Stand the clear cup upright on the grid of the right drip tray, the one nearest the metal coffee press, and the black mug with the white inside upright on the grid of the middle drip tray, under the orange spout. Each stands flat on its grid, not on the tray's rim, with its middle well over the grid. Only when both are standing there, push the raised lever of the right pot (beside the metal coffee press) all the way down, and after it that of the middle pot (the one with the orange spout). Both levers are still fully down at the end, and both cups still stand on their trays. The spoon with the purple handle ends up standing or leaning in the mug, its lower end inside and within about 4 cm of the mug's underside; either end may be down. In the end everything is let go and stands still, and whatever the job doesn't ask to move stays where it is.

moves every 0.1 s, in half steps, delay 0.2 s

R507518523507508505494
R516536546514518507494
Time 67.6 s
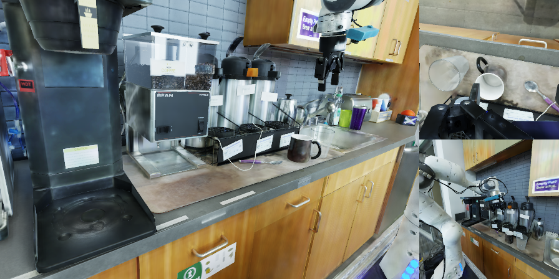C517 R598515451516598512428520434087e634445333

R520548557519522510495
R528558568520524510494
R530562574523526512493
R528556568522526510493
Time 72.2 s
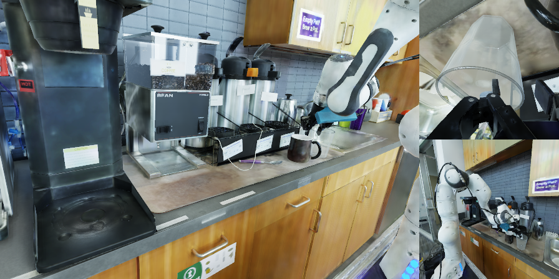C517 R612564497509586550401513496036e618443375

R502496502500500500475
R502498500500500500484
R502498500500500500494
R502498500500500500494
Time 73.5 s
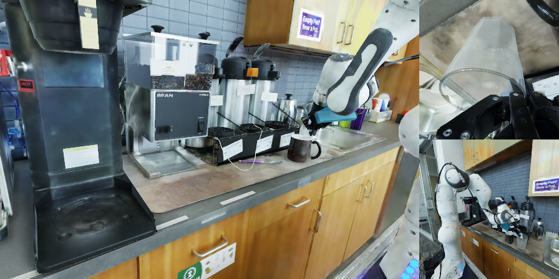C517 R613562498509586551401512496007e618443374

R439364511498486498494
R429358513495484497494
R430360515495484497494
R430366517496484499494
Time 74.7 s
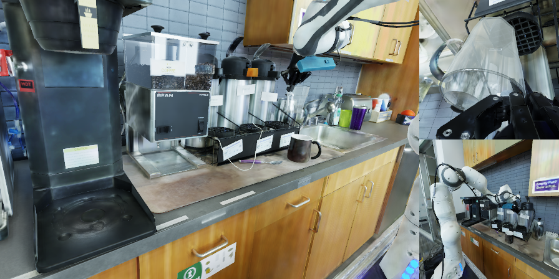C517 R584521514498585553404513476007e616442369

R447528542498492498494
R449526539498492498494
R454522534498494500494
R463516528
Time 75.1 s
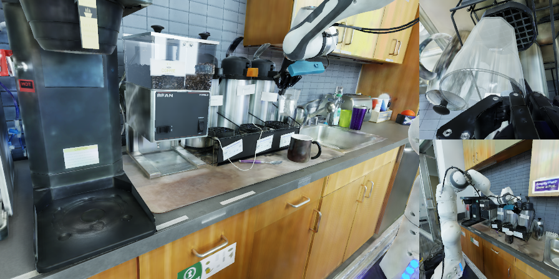C517 R578525519497586552405513473007e612444376

R472516520
R477516515
R480518512
R480520510
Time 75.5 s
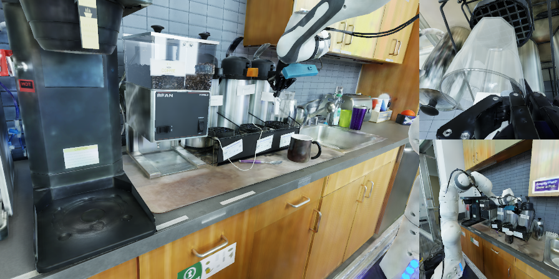C517 R575528522497586551405513472007e610445380

R480522510
R479522508
R481516508
R483510506
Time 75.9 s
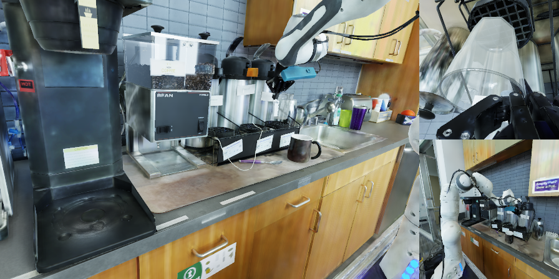C517 R575531523497586551405513472007e609446382

R484504503
R484502503
R484502503
R484502503
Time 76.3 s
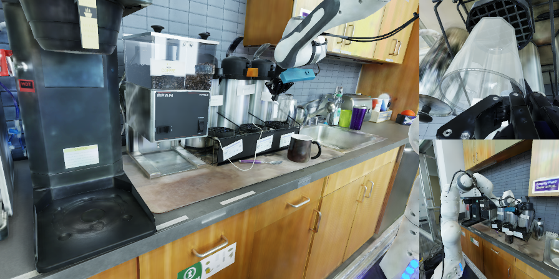C517 R574531524497586551405513472007e608447383

R486502503
R490502502
R496502501
hold
hold
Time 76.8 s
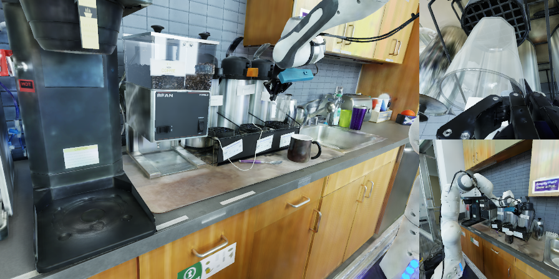C517 R572532524496586551405513471007e608447383

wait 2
R502508500
R504518499
R504520497
R505522497
R505520495
R507516494
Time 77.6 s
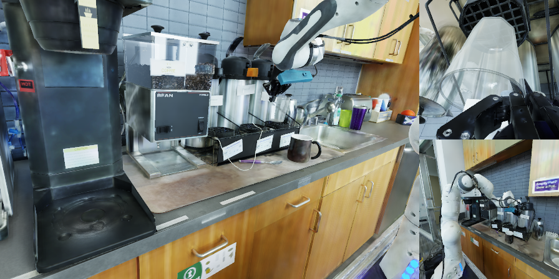C517 R572534525496586551405513471007e607447384

R507512492
R509508492
R509506492500500500537
R508506490500500500537
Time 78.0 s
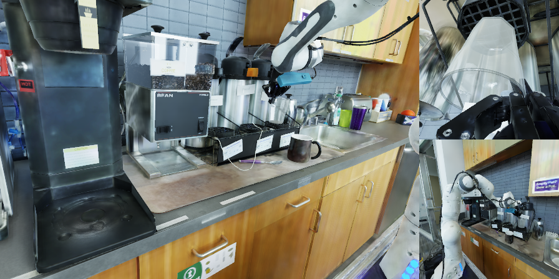C517 R572535525496586551405513471007e607448385

R508506490500500500535
R508506490500500500525
R508504490500500500516
R507500492500500500507
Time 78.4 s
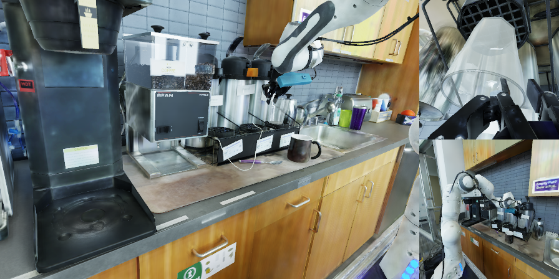C517 R572536525496586551405513471037e607448385

R505496493
R503494493
R501494494
R501496496
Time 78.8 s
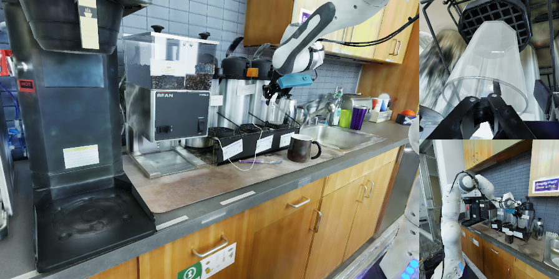C517 R573536524496586551405512471044e607448385

hold
hold
hold
R500472490
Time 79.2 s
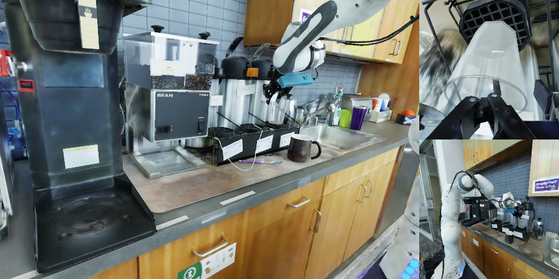C517 R573536524496586551405512471044e608447384

R500442480
R509424455
R519418433496500501500
R529446412495500503500
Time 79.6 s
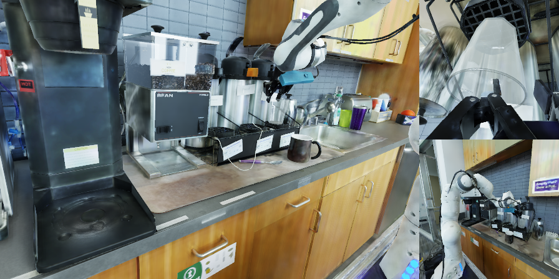C517 R573530523495585552405512471044e609446380

R537478400493502504500
R537504402493502506500
R532534408493502506500
R525552415495502507500
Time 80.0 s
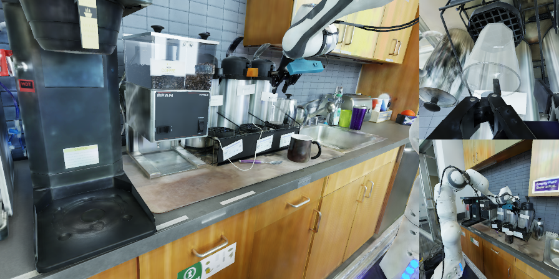C517 R577523512493585552405510471044e614442370

R517558427498502509500
R515564434498502511500
R515566436498504511500
R514560442498504511500
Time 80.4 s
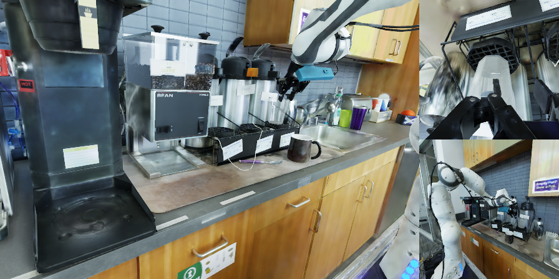C517 R581532500491587549404507472044e618441362

R514560440500502510500
R514556442500502510500
R513552444500502508500
R508534460501502506500
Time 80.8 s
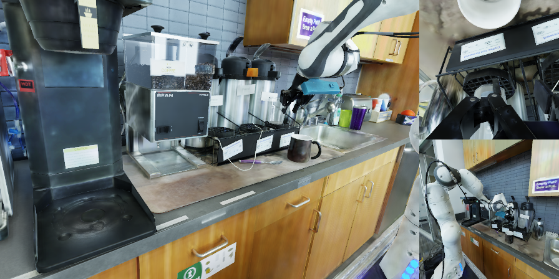C517 R583543491488587548404502473044e620441359

R504526469501502506500
R503520475501502506500
R504518479501502506500
R505516483501502506500
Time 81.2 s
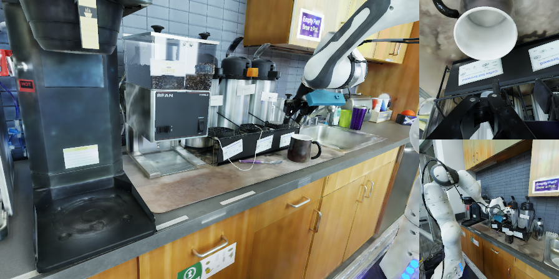C517 R584550484487587547404500473044e621441357

R501512487
R500508490
R498506492
R499504494501500504500
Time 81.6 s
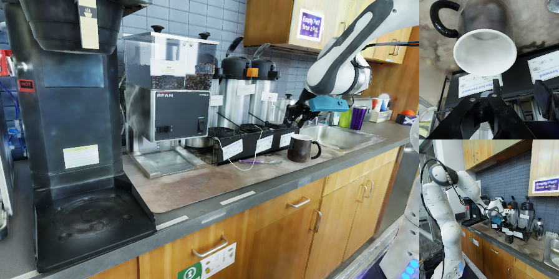C517 R586553480486587547404499474044e622441357

R499504494
R499502496
hold
R497494505
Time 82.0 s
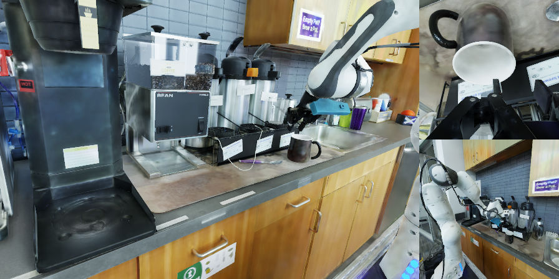C517 R586556478485587547404498474044e622441356

R497492507
R496490509
R498492509
R497494507
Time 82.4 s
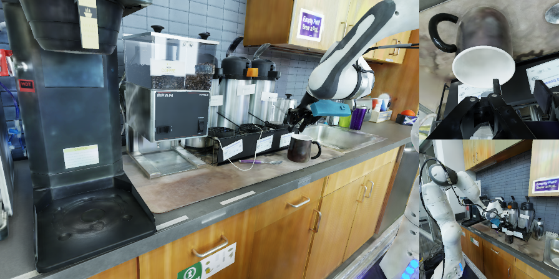C517 R586556478485587547404497474044e622441356

R499496506
R499498506
R499498506
R499498506
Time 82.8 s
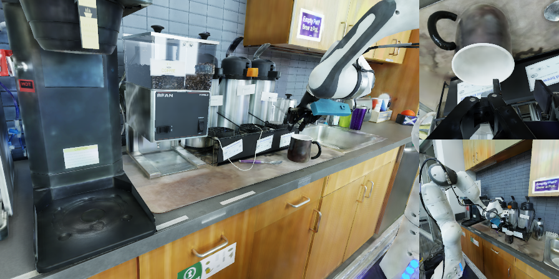C517 R586555478484586548404497474044e623441356

R499500504
hold
hold
R500504502
R500504502
R500504502
R500504500
R500504500
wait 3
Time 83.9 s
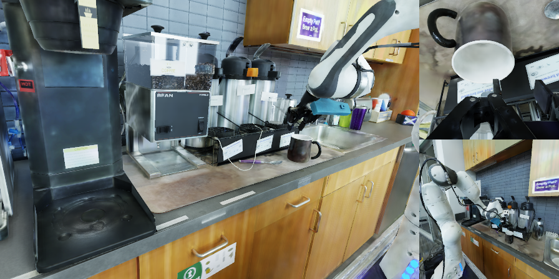C517 R586555479484586548404497474044e623441356

hold
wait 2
R499522504
R498546509
R496562511
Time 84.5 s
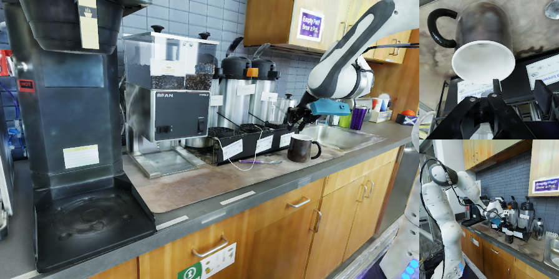C517 R586555479484587547404497474044e622441358

R497570515
R499564515
R500554512
R502536512
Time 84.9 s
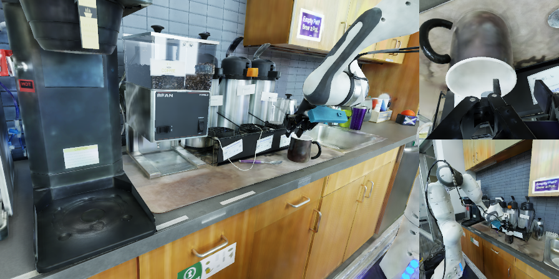C517 R585564479484587546404496474044e619441364

R502522510
R502508510504500501460
R504502509504500501460
R504496507506500501460
